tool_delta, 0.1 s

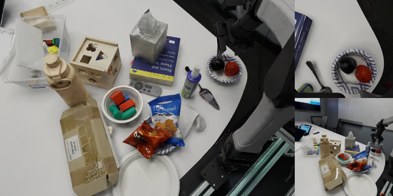R 303 558 464, -7 95 31, 99 3 13, 68. Camera 701, 0 89 45, 100 0 0

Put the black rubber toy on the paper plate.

R508509504511500470499
